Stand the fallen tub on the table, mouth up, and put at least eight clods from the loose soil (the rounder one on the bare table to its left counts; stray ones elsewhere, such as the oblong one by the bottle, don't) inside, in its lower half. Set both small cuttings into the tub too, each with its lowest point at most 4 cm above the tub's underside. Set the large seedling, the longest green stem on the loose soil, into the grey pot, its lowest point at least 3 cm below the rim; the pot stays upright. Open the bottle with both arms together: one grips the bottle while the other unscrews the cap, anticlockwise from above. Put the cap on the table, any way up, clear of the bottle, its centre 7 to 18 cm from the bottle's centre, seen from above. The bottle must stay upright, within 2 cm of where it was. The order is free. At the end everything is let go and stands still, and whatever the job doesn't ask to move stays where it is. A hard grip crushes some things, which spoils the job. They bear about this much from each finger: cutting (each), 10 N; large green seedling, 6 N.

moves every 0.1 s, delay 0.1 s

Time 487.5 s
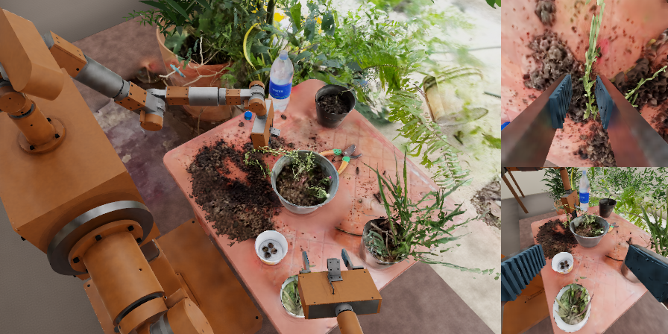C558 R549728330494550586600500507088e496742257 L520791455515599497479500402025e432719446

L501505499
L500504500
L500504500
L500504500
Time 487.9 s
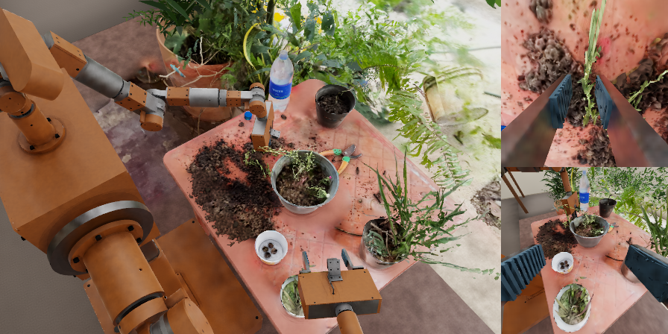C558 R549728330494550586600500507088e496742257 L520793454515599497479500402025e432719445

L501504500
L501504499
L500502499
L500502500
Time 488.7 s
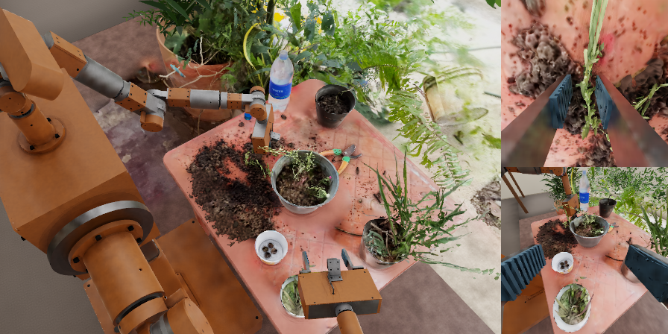C558 R549728330494550586600500507088e496742257 L520796454514599497480500402025e433719445

hold
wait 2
L500501500500500501483
L500500500500500500483
L501499500500500500492
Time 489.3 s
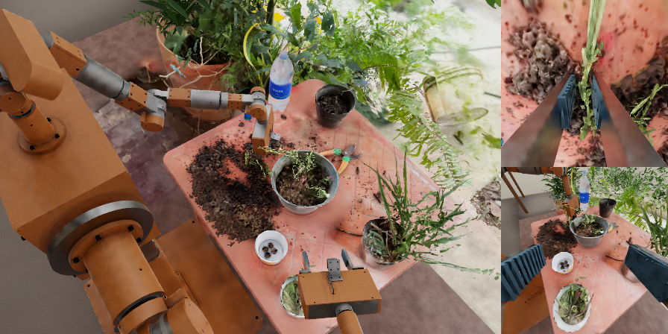C558 R549728330494550586600500507088e496742257 L521796454514599497479500402009e433719445

hold
hold
hold
hold
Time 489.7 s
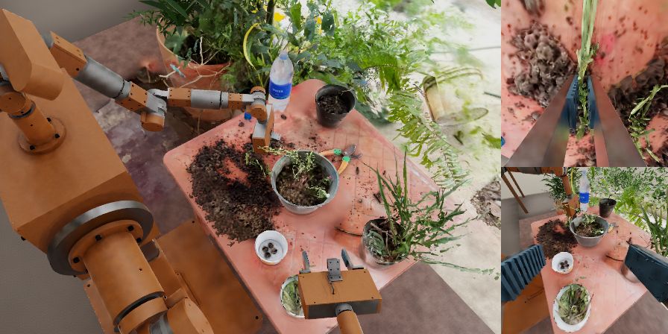C558 R549728330494550586600500507088e496742257 L521796454514599497479500402008e433718445

hold
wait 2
L499491501e498502501
L497474501e496503502
L496471501e495503502
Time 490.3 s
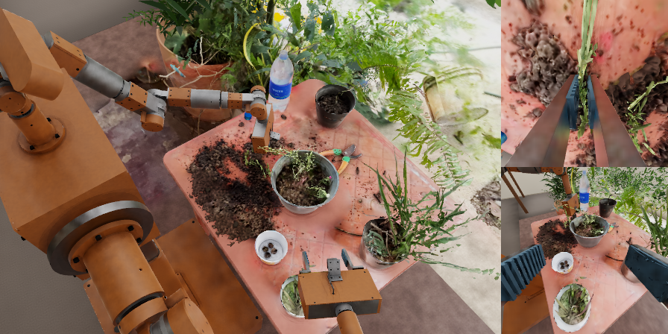C558 R549728330494550586600500507088e496742257 L520791453513599497479500402008e433719445

L498486501e497502501
L500498500
hold
hold
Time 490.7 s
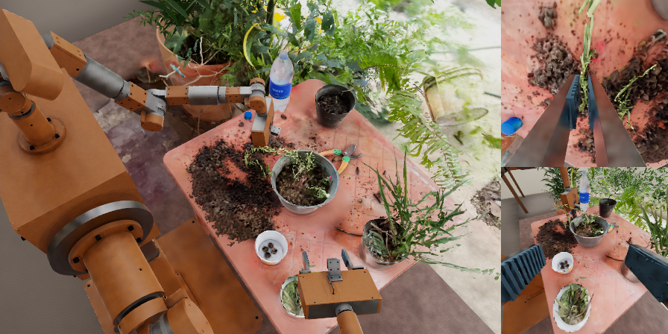C558 R549728330494550586600500507088e496742257 L520787454514599497478500402008e432719445

hold
L500503500500499500514
L501506500500499500514
L500507500500500500507
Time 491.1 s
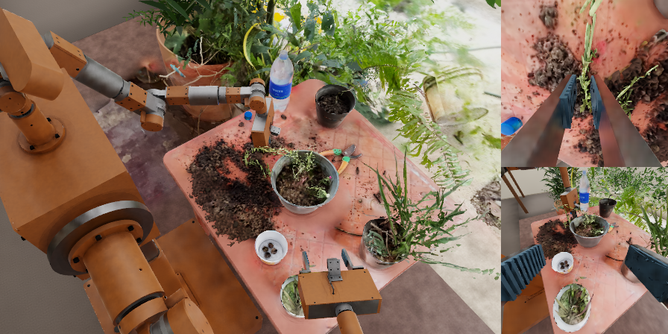C558 R549728330494550586600500507088e496742257 L520788454514599497479500402018e432719445

L501506500
L501506499
L501505499
L501505499
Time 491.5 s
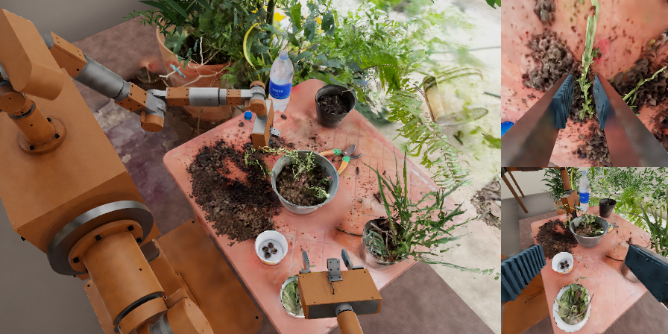C558 R549728330494550586600500507088e496742257 L520791454514599497480500402022e433719445

L500505500
L500504500
L501503500
L501503500
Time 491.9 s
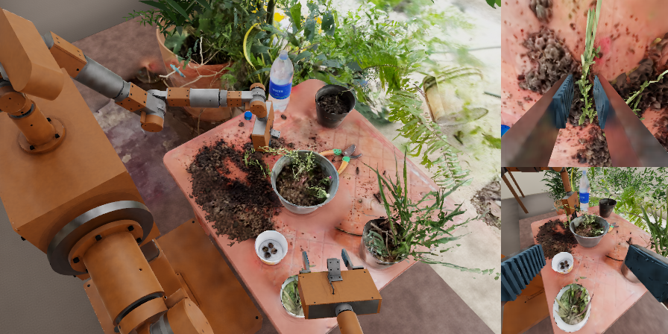C558 R549728330494550586600500507088e496742257 L520793454514599497480500402022e433719444

L500504500
L500504500
L500504500
L501503499
